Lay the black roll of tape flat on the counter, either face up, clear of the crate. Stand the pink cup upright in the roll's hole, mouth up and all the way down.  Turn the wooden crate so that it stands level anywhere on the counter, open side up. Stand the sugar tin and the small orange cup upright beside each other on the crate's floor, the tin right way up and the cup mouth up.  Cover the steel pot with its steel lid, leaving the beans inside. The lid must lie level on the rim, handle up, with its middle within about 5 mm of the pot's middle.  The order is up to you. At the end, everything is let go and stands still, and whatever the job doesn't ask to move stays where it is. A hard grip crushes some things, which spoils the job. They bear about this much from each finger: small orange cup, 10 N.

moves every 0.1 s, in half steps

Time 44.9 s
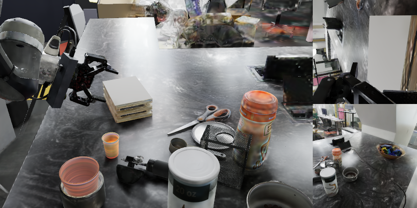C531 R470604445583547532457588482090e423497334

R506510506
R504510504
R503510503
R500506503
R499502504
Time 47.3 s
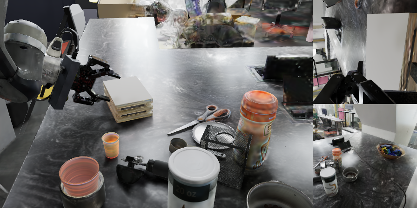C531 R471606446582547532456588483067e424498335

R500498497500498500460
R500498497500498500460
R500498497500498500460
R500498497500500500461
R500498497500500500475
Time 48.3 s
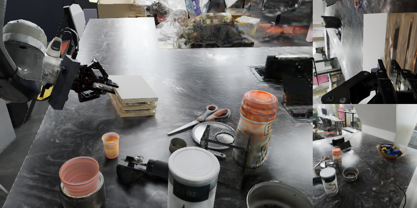C531 R470606446582547533456588482016e424497335

hold
hold
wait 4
R506488497496500507490
R508476494492498517490
R515458487487498527490
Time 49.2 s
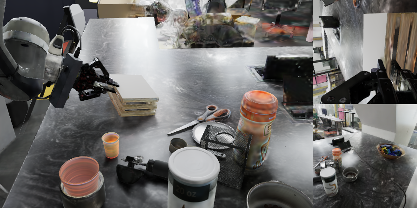C531 R471605445579551533452586482016e423496333

R520446480482498535490
R522442480482498535490
R522444483482496533490
R520454486483494531490
R517464489483494531490
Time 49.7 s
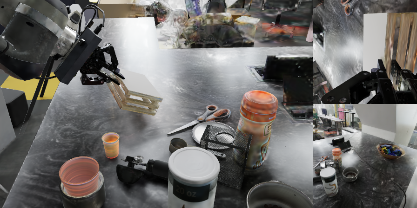C531 R475595440565571527434571474016e418490323

R515472490485494530490
R515474490486494528490
R517478491486494528490
R517478491485494530490
R518480493485492533490
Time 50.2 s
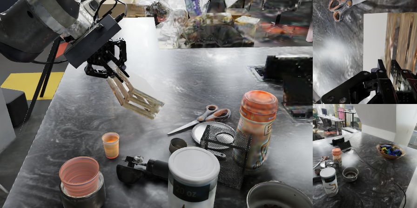C531 R479592435550584521423555468016e416489319

R518480493485492533490
R521482490482492535490
R521484487479492541490
R518486490478492545490
R516490498478490551490
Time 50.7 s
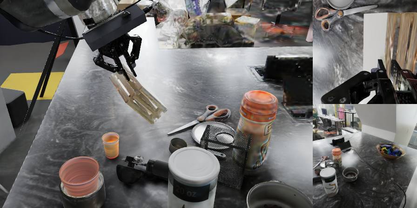C531 R484588429532594511414534462016e418489318

R510500510479490555490
R507512521479488561490
R506522528481488562490
R506528534482488567490
R502536538484488565490
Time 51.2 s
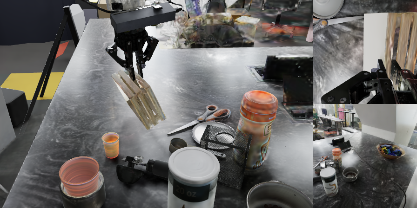C531 R488586425510600498409508459016e429494321

R497540542484488565490
R492544542488490555490
R488542541490490547490
R483540537493490541490
R482532530496492533490
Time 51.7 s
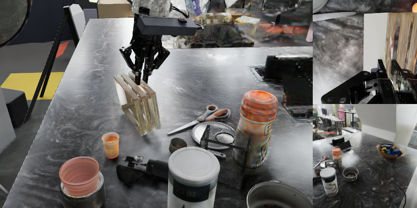C531 R490592427485598488411481458016e446507329

R482528524497492525490
R482528521499492524490
R480524517499492521490
R480520517500492520490
R480518517499492518490
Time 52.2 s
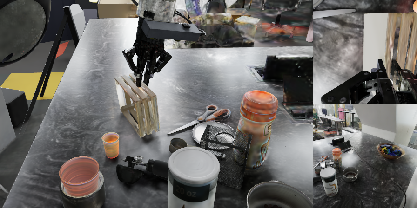C531 R490594428481597487412477459016e449511332

R480516514500492517490
R480516514500492517490
R480516514500492517490
R486514514500494514490
R494510514501496510490
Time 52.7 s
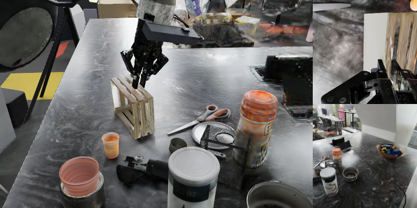C531 R488596429476596485415472456016e450513333

R500504511503498506490
R501498504
hold
hold
hold
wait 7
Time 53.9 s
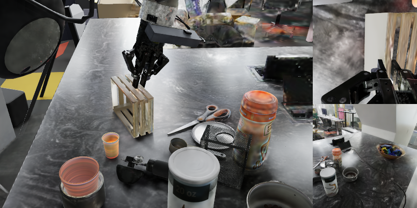C531 R488596431474595486416470455016e451515335

R500498497
R500500494
R499502496
R499502496
R500502494
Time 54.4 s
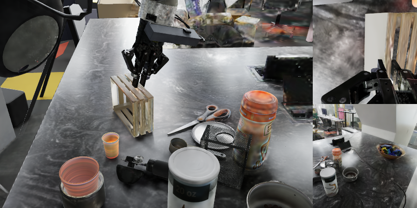C531 R487596431474596486416471455016e450514334

R501502496
R501502496
hold
hold
hold
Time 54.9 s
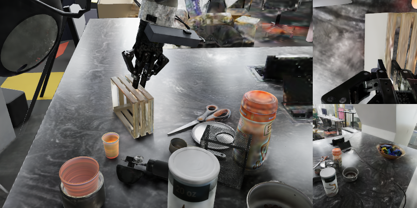C531 R488596430474596486416471455016e450514334

hold
hold
R500498503500500500519
R500500503500500500519
R500500503500500500519
R499500501500500500511
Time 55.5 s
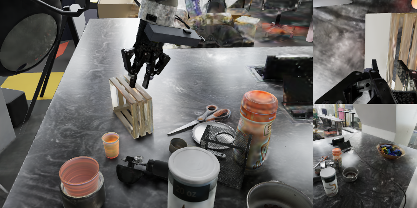C531 R488596430475596486415471455035e450514334

hold
hold
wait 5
R499492499500500492540
R494482497503500483540
R489472492507500467540
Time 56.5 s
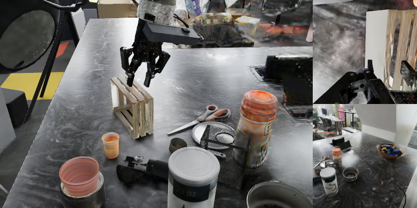C531 R487596432477597488415474454053e448512333

R481462482508500455540
R479464468508500443530
R480468455507500439518
R481482451508500438506
R485492452509500439500
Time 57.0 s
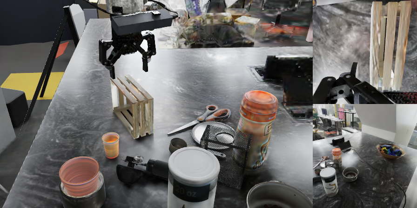C531 R482591432502600497411500454089e435498326

R493500456514500440500
R497504463518500442500
R501502470519500443500
R503500475521500445500
R507496482522498449500
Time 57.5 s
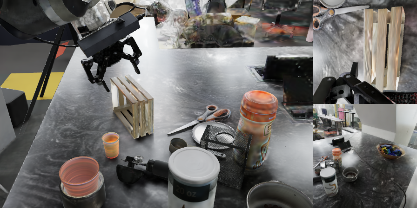C531 R479594428537592509418538457089e417489319

R510492487522498455500
R510490493522496460500
R510486499521496464500
R510484504520494469500
R510482507520494472500
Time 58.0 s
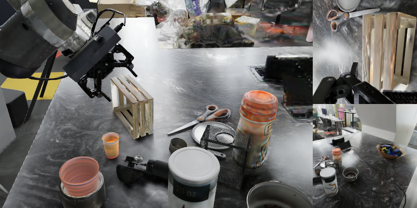C531 R480596426556580521429559463089e411487317

R510482510520492472500
R510482510520492472500
R510482510520494474500
R510482513520494474500
R513484515520494474500
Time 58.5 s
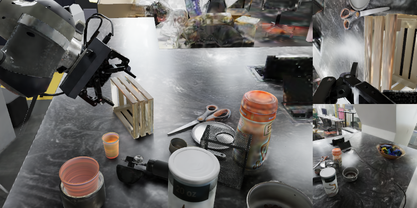C531 R481598425566569531439573468089e411487317

R516488518518494476500
R516488518514494480500
R517490522510496484476
R520492528507496487476
R521496532508496489476
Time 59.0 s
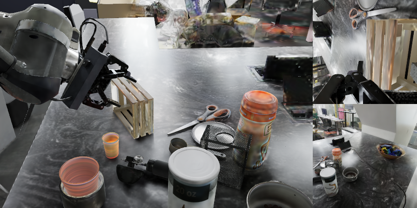C531 R482598425571561536446579471069e412487317

R520498534507496490491
R514496534507498493500
R513492535506498494500
R512486537506496494500
R512484537506496494500
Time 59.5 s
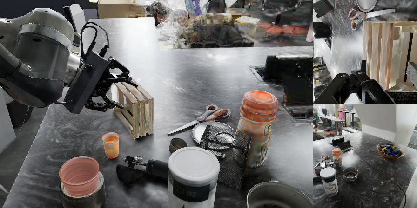C531 R483600425571560536447580472065e414488318

R512482537506496494500
R510486532506498494500
R509494523
R504500513
R503504503
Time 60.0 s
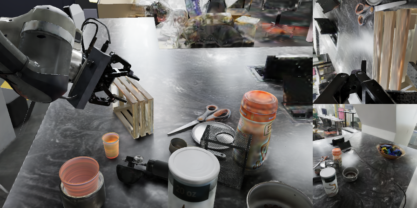C531 R485598429573557538449582474065e416489319

hold
R500498497
R499496496
R497494497
R497494497
R497494497
R499494496
R499494496
R499494496
R499494496
R499494496
R499496496
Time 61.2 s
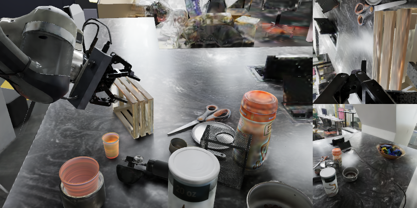C531 R485598429573557538449582474065e417489319

R499498496
R499500496
R497502494
R497504494
R497504494
R499502496
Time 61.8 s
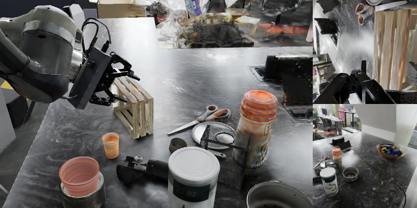C531 R485598429573557538450582474065e416489319

hold
hold
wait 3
R500500500499500501460
R500500500499500501460
R501498501499500501460
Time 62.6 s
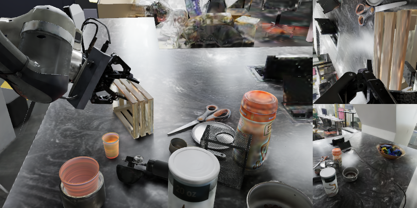C531 R485598429573557538450582474042e416489319

R504498501499500501460
R507496504499500501466
R513494507499500501476
R518494510497500503481
R524498513497500506493
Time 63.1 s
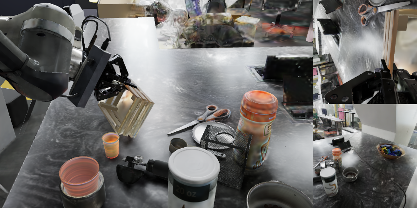C531 R486596429573556538450583474007e415488318

R531492517494498509493
R536484524492498511493
R534482525489496517493
R533484527487496521493
R528488525487496524493
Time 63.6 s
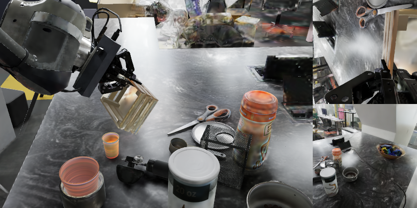C531 R489593430569564534443577472007e416488318

R527494524486496526493
R524498524487494527493
R523504522487494527493
R521512524486492528493
R521518524486492531493
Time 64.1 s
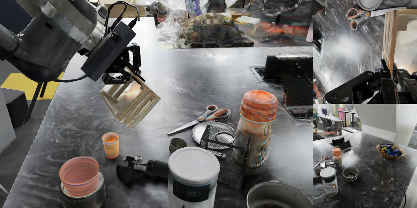C531 R491592430559576528432565466007e417489317

R520526528485492535493
R521532530483494537493
R520544528481494540493
R519554530478494545493
R514562528478494551493
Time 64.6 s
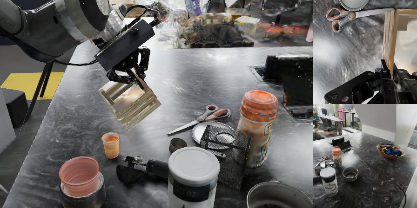C531 R492596430541589518420545460007e425491319

R513566530478494554493
R510568530481494554493
R509570528481494554493
R506568528483494551493
R503564528486492545493
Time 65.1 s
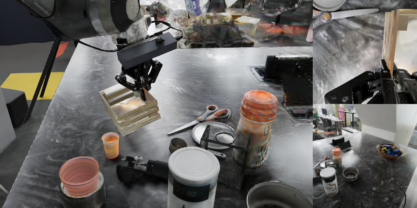C531 R493605429516599504412517456007e439499322

R502550530492492534493
R497544528495492528493
R493538524495494523493
R494536520494494520493
R496530518497494517493
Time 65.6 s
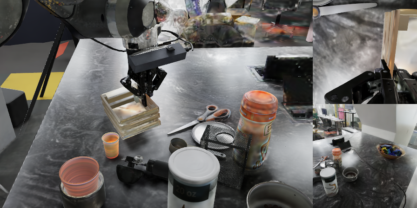C531 R493611431506600500411506456007e447506325

R497532517499494516493
R500534514499494513493
R500538511499494513493
R502534513497494511493
R500530514499494510493
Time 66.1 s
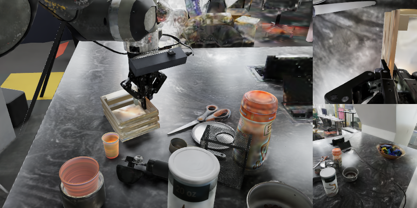C531 R493613431504600500410504456007e448507326

R502524516499494510493
R502522516499494510493
R503520514500494508493
R503520514499494510493
R502520513500494508493
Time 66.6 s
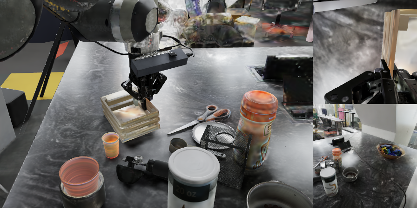C531 R493614432503600500411502454007e449508327

R501516510500496508493
R499512507
R497506503
R496502501
R496500501
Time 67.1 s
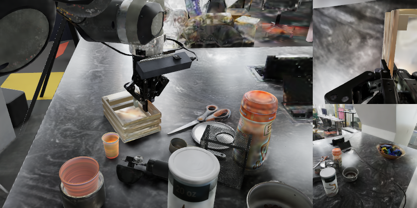C531 R493616433499600499412499453007e451511328

R496500501
hold
hold
hold
hold
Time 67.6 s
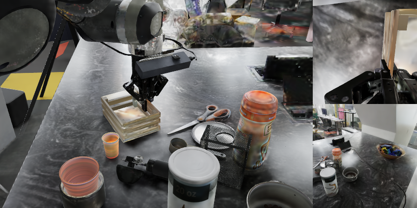C531 R493616433499600499412499453007e451511328

R500500497501502499528
R500500497501502499528
R500500497501502499528
R500500494499502499518
R501498493499502499506
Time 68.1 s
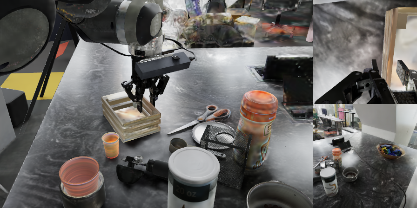C531 R493616434499600500412500453035e451511328

R501498493
R500496494
R500496494
R500496494
R501496496
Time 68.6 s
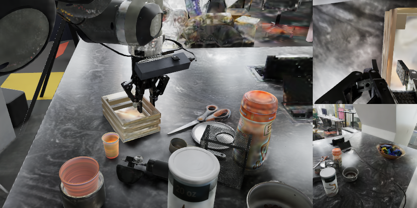C531 R493616433499600500411499454035e451511328

R501496496
R501496496
R501482496
R501468496
R499450490
R494436483
R484432465497502503500
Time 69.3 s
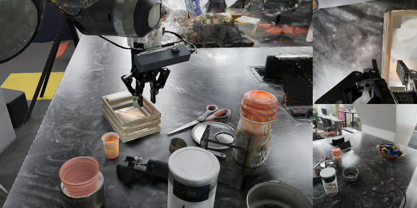C531 R493610433501600501411501455035e448507326

R477434449
R468448430497502503500
R463460413497504503500
R470474425
R468484424499500499527
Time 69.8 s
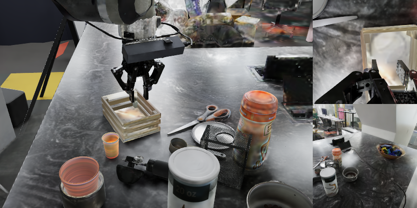C531 R488602422499600499408499461035e439498319

R465490424501500499527
R466492430501500499527
R464494422500500497515
R463492418501502496500
R471492435
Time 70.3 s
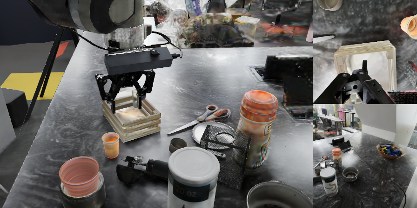C531 R481602408497600500406497466062e425490314

R475492434501500493500
R477490441500498494500
R477490449500498494500
R487488468501496493500
R490486476501494493500
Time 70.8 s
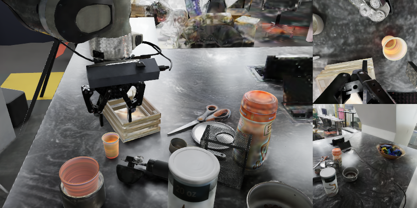C531 R476604397498600498405498470062e408486315

R491486483503494494500
R493486484503492497500
R494486489504492499500
R494486494504492499500
R493486499504492499500
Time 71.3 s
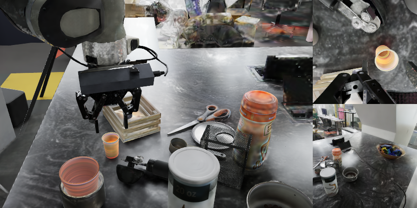C531 R474604391499600498404498472062e400486315

R490486501506492497500
R487486502506490497500
R490484507506490497500
R492484511504488499500
R493482518504488499500
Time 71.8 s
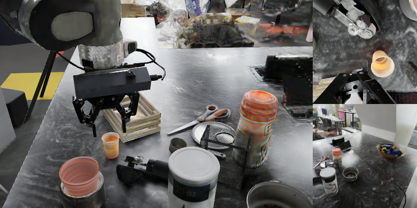C531 R474604388500600498404499473062e396486315

R493484521504488499500
R495484523506488500500
R495484523506488500500
R494486520503490500500
R497488514503494500500
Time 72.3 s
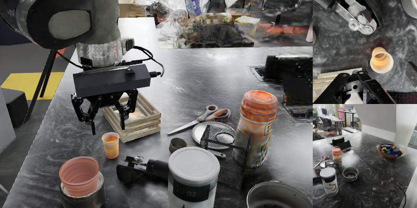C531 R473603390500600499405500469062e395486315

R500490511
R501492507
R503496503
hold
hold
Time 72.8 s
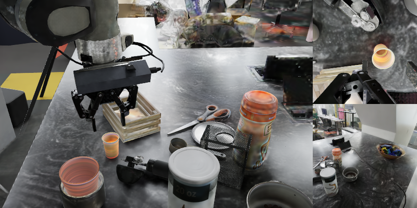C531 R473602391501600500405501468062e394486315

hold
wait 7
R500510503
R501520501
R503538503
R503554503
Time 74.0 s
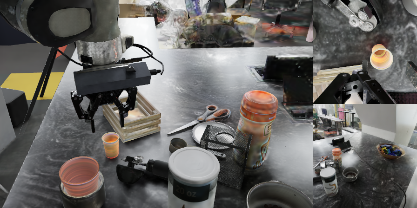C531 R472603391499600500405499468062e396486315

R506550503
R508556500
R510554499
R510552499497504494500
R510544499497502494500
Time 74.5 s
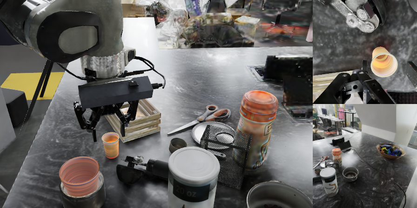C531 R472610391497600500405498468062e403486315

R508540500500502494500
R507536501500502494500
R507534499499502493500
R504534499499502493500
R504536499499502493500
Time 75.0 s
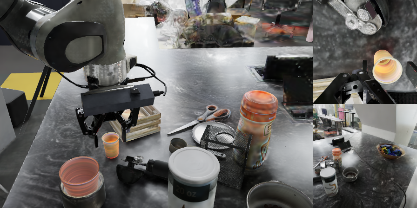C531 R473614391497600500405497468062e408486314

R504534499500502494500
R503528500500502494500
R503522500500502494500
R504516501500502494500
R504514501500502492500
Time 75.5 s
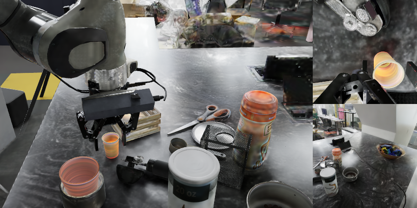C531 R473617391497600500405497468062e411487314

R506512500500502492500
R506514500500502492500
R501512499
R500510497
R501506499
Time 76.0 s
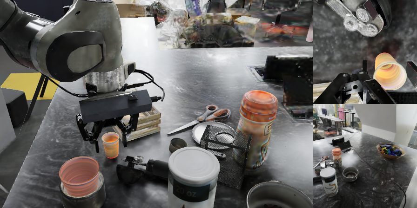C531 R473618391500600500405500469062e411487314

hold
hold
hold
hold
hold
R499498501500500500479
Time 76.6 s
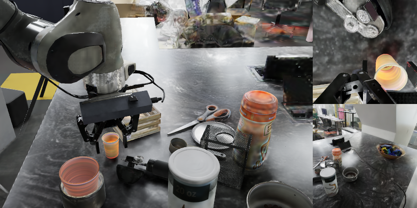C531 R473618391500600500405500469062e412487314

R499498501500500500479
R499498501500500500479
R499498501500500500494
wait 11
R500488500
R500480500
